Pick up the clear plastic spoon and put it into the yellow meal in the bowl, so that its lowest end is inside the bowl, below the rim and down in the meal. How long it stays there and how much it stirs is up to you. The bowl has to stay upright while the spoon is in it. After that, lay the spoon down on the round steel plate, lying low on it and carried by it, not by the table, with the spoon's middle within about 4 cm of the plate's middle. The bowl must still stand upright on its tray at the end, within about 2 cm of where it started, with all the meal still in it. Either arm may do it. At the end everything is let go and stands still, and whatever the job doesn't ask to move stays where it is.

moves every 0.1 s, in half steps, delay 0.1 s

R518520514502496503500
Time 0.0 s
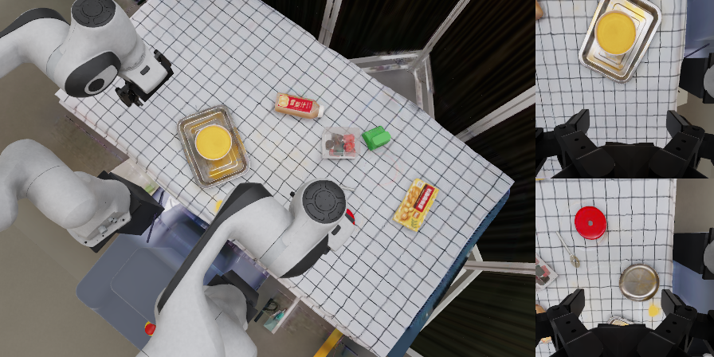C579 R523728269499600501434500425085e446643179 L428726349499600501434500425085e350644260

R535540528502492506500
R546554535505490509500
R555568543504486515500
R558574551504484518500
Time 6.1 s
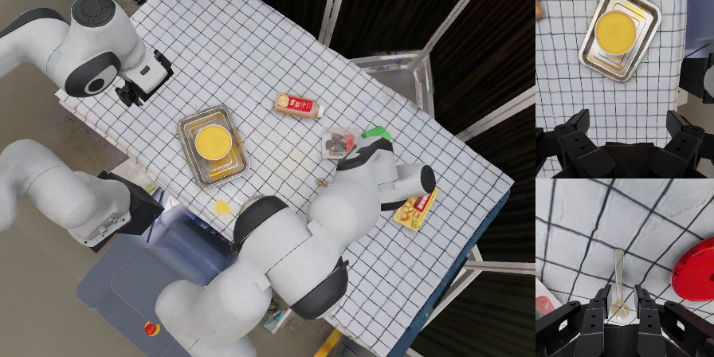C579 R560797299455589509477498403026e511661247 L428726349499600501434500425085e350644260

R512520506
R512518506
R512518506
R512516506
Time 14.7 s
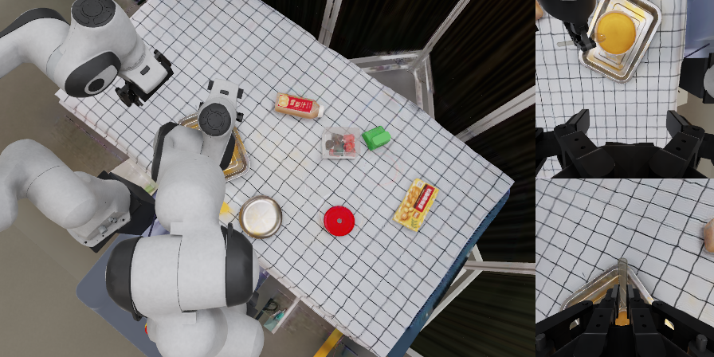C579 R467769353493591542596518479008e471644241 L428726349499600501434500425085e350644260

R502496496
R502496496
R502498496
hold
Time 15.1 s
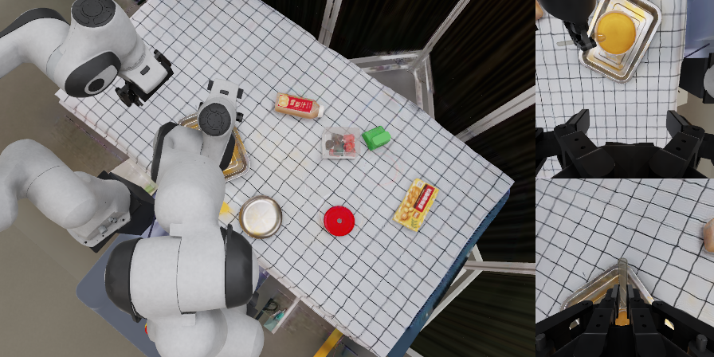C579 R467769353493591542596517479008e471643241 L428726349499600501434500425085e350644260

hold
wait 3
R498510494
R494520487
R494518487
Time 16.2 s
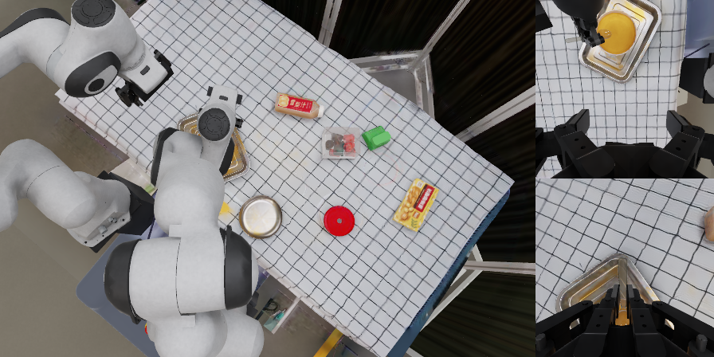C579 R466772349493592539596517479008e471643240 L428726349499600501434500425085e350644260

R494514499
R494516502
R494518499
R492522496
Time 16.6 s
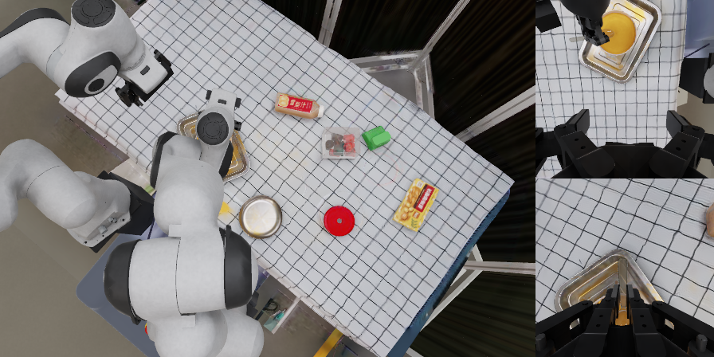C579 R466773347493592540596516479008e471643240 L428726349499600501434500425085e350644260

R493522498
R492522499
R492522499
R492522499
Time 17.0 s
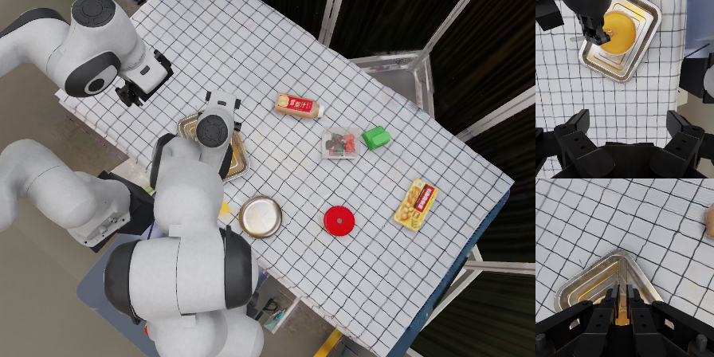C579 R466773347493591541597516480008e471643240 L428726349499600501434500425085e350644260

R492522499
R492520499
R493520501
R494520499
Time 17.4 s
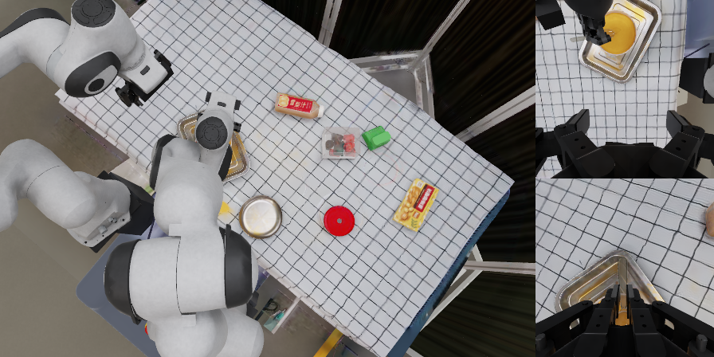C579 R465773347493591542596517479008e471643241 L428726349499600501434500425085e350644260

R496516498
R499512498
R503504500
R504498502
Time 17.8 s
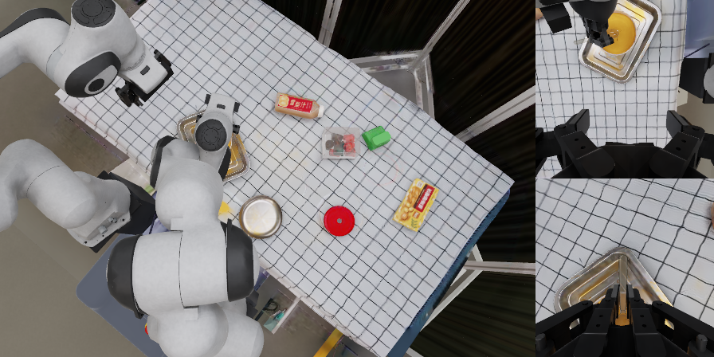C579 R464776346493591541596518479008e471644243 L428726349499600501434500425085e350644260

R504494505
R504492505
R504492505
R504492505
R504492505
R504492505
R504492505
R504492505
R501492504
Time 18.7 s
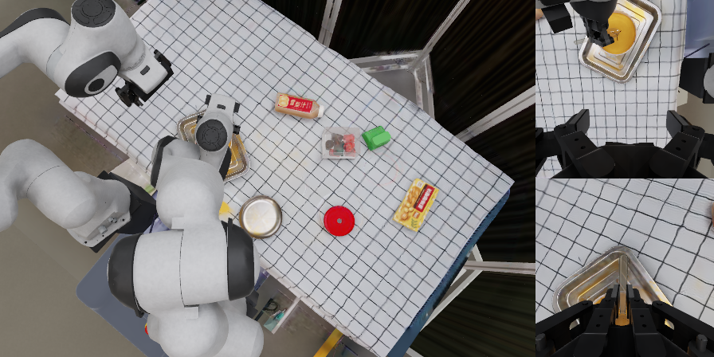C579 R465776346493591541596517479008e472644243 L428726349499600501434500425085e350644260

R501494504
R500494503
R498496501
R498496501
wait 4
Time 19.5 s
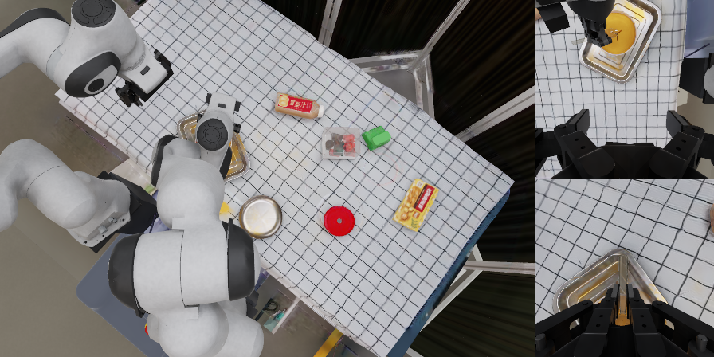C579 R465776347493590542596517479008e472644243 L428726349499600501434500425085e350644260

R493484501503490500492
R488468504506482501492
R480464513512468503492
R478466520517460505492
R476476524519452505492
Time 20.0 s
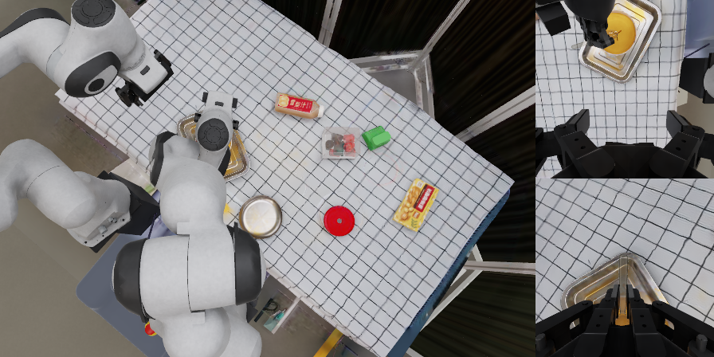C579 R462772348488589545598518490008e475644241 L428726349499600501434500425085e350644260

R472486530521450507492
R470496534520452509492
R470500536520458509492
R470500539519464511492
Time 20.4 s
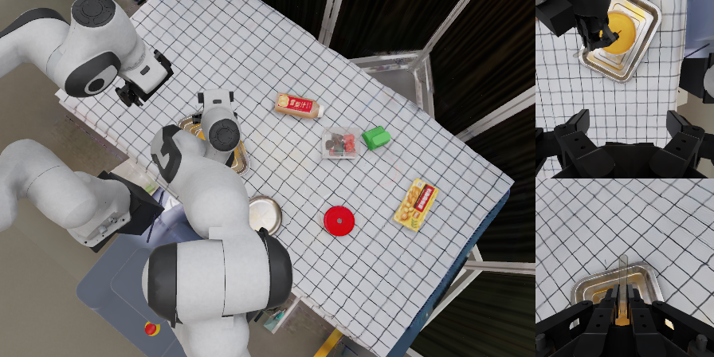C579 R460768350477585547597518515008e486645240 L428726349499600501434500425085e350644260

R475500533516476510492
R479504522513486510492
R483508511509492508492
R485512504508496507492
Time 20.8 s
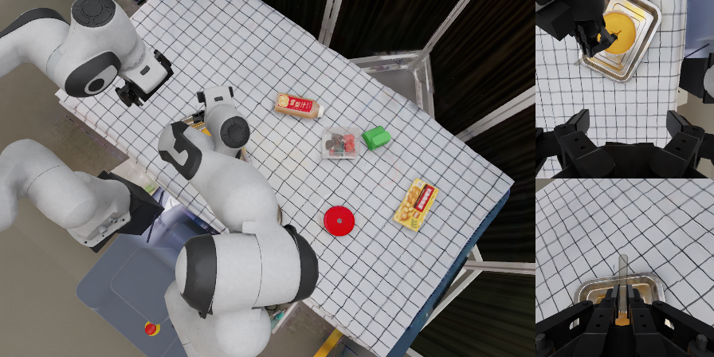C579 R458769353469582547594519528008e495649242 L428726349499600501434500425085e350644260

R488514502507498505492
R490510500508498504492
R493508501507498502492
R494506499507498502492
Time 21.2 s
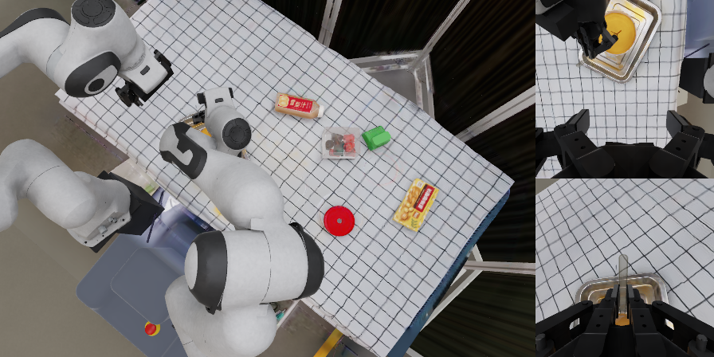C579 R457770353467582548593520529008e498651243 L428726349499600501434500425085e350644260

R496504498
R496504498
R496504498
R493504498
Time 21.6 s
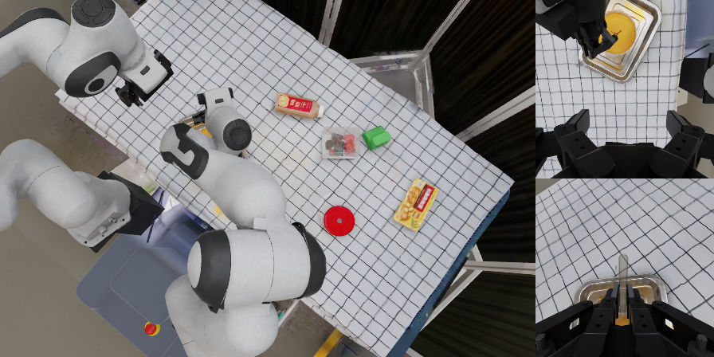C579 R457771353467581549593520530008e499652244 L428726349499600501434500425085e350644260

R493504498
R496502498
hold
hold
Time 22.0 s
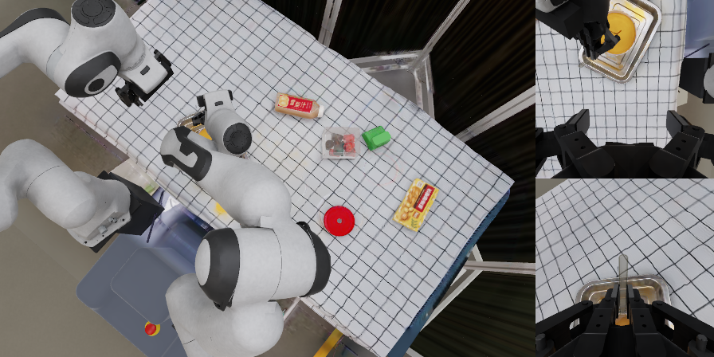C579 R456771353466580550593521531008e501653244 L428726349499600501434500425085e350644260

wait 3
R500502500
R500506500
R500510497
R501514494
R501518492
R501522489
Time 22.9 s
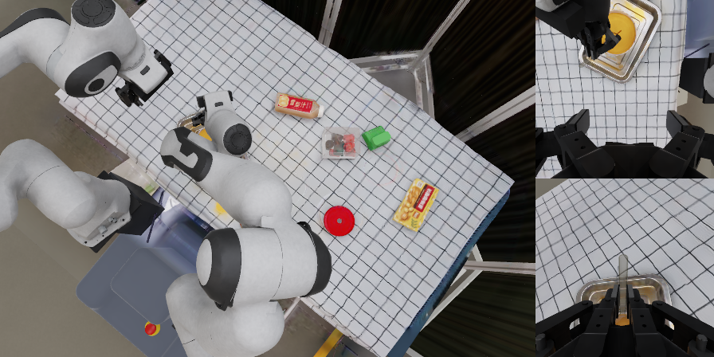C579 R456772352466580550593521531008e502653244 L428726349499600501434500425085e350644260

R504522489
R504522489
R504522489
R504520489
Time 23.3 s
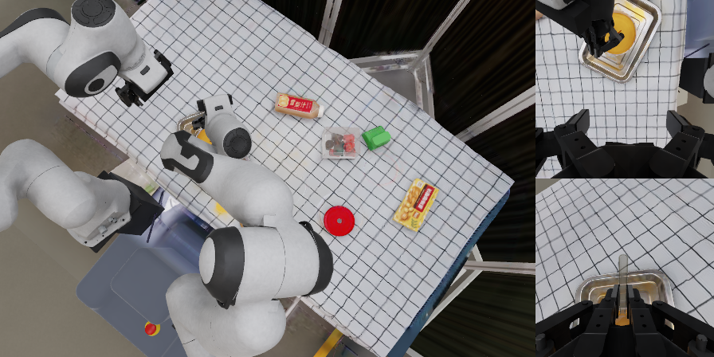C579 R456774350466580550593520531008e502654244 L428726349499600501434500425085e350644260

R504516492
R503514495
R505512496
R504510499
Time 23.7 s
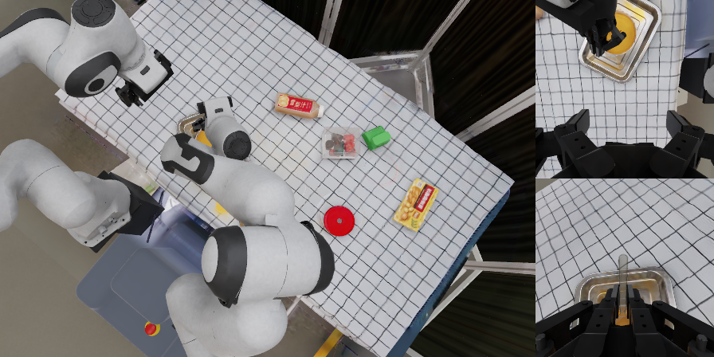C579 R456775350466580550593520531008e503654245 L428726349499600501434500425085e350644260

R504510499
R504510499
R504510499
R503508498
R502506499
R500504500
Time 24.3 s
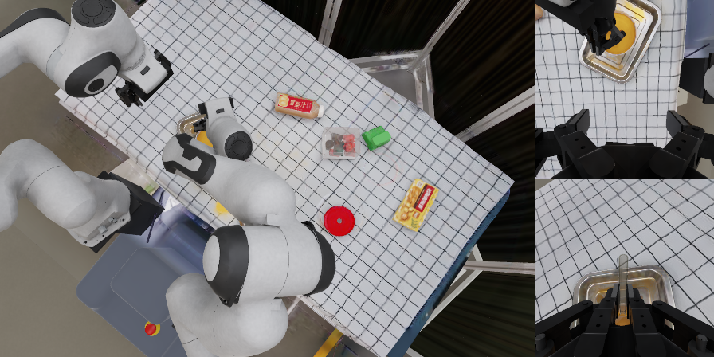C579 R456775349466580550593520531008e504655245 L428726349499600501434500425085e350644260

R498504501
hold
hold
R496500501
R496498501
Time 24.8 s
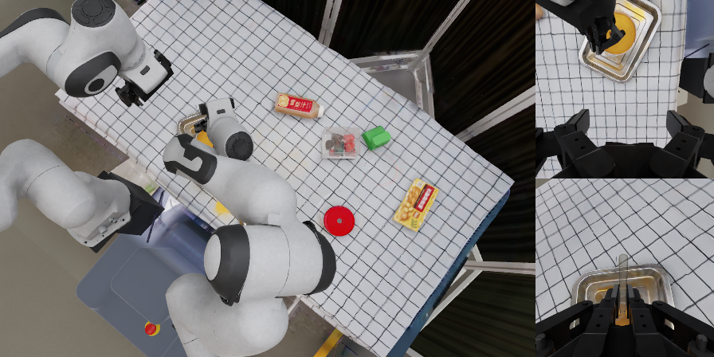C579 R457776349466580550593520531008e504655245 L428726349499600501434500425085e350644260

R496498501
R497498502
R500496503
R501496504
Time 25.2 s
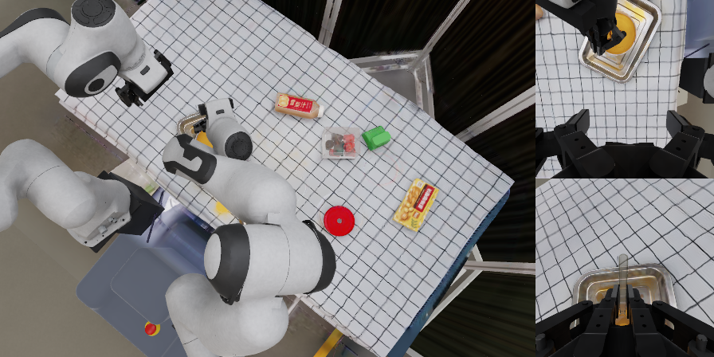C579 R456777349466580549593521531008e504655245 L428726349499600501434500425085e350644260

R502496503
R502496503
R502482512
R501468520
R498444530
R496424534
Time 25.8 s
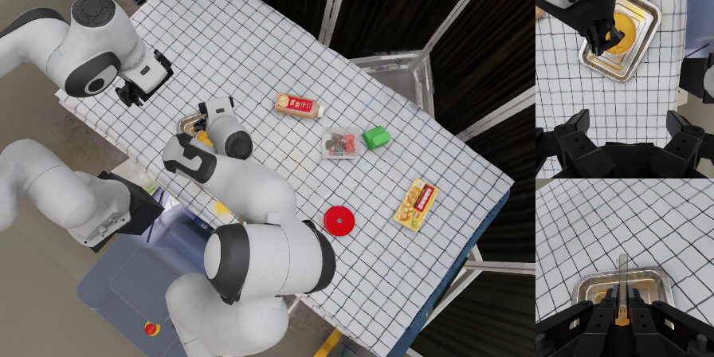C579 R456775351466579551593520531008e504655245 L428726349499600501434500425085e350644260

R505408509492500499492
R519400482485500497492
R539430443479500493492
R554464414474500490492
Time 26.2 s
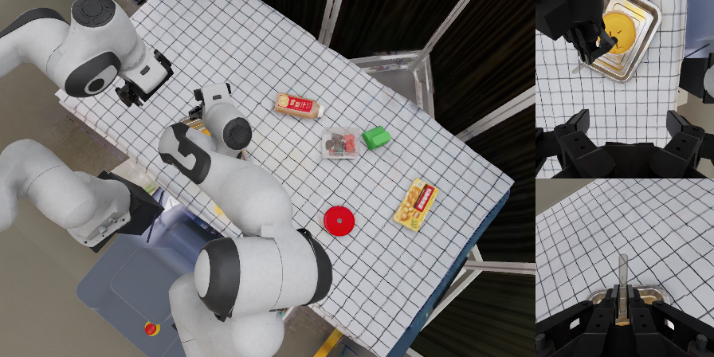C579 R455762355464578551592521533008e501650239 L428726349499600501434500425085e350644260

R560500392472500487492
R544518407474502490492
R541530404473500488492
R539536401471498490492
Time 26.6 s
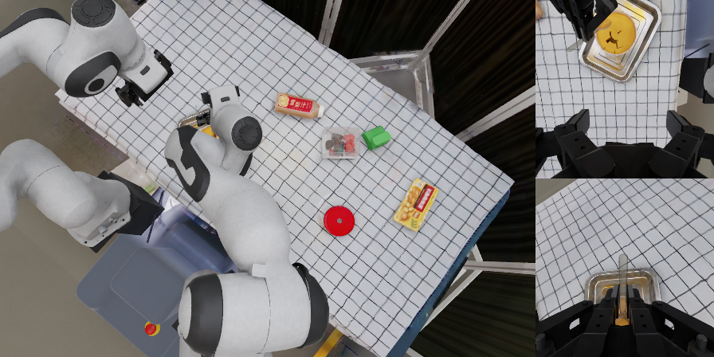C579 R463757346466583545592521532008e498644226 L428726349499600501434500425085e350644260

R545536393469498486492
R539534413473500488492
R539538411471500490492
R539540405469498489492
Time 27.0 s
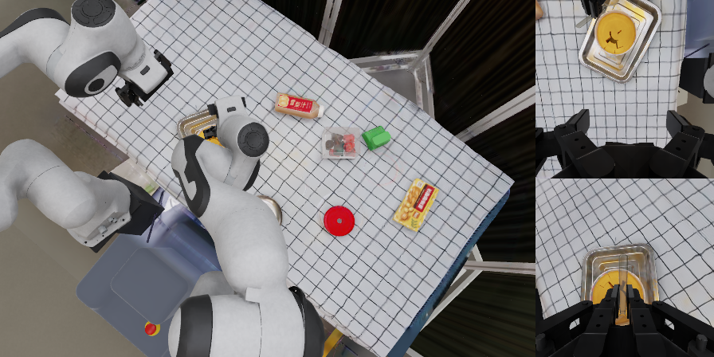C579 R468759335468587537593520532008e496641219 L428726349499600501434500425085e350644260

R544542394466498489492
R536538413471500490492
R536538410470500491492
R535538403467500490492
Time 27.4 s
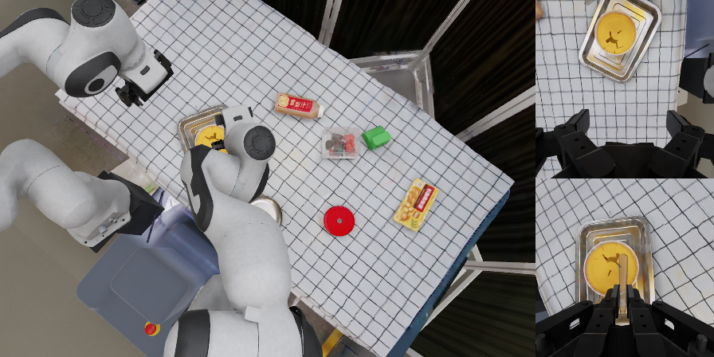C579 R474762326472592528593519532008e495640213 L428726349499600501434500425085e350644260

R540538392464498490492
R530532412471500492492
R530532410472500494492
R530532402471500495492
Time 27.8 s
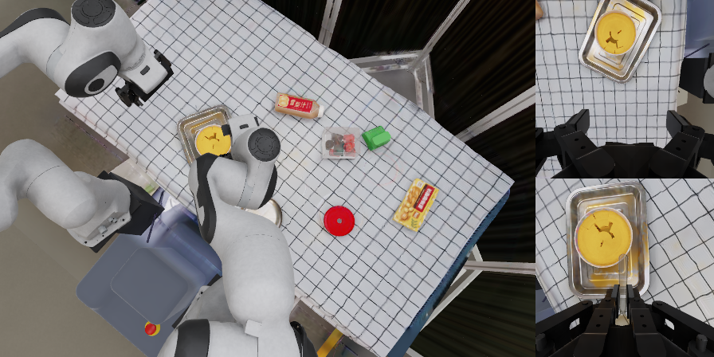C579 R480765316476596517593518533008e494640209 L428726349499600501434500425085e350644260

R535536390467500493492
R525530409473500496492
R526534408473500496492
R527540405472500494492
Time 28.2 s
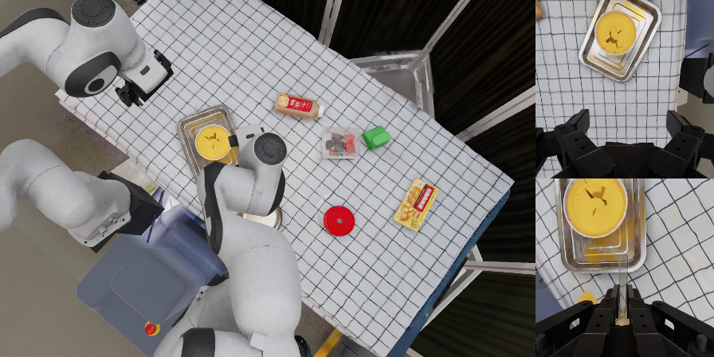C579 R486768306479597508593518533008e495640205 L428726349499600501434500425085e350644260

R534546394468500492492
R524538412472502494492
R526548413475502494492
R529560414474502493492
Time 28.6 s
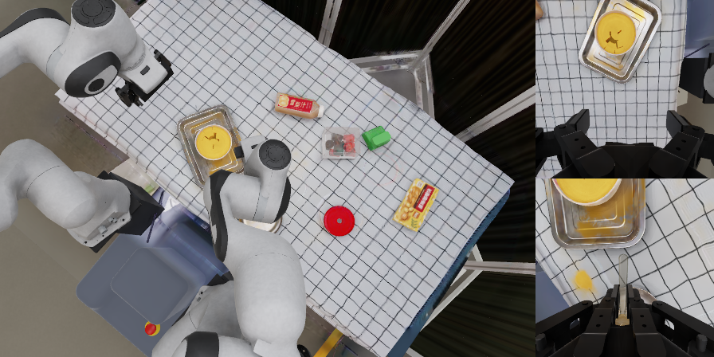C579 R490772297481598500593518533008e495640204 L428726349499600501434500425085e350644260

R532570408471500492492
R531580417474500493492
R527580430477498493492
R519576447481500492492
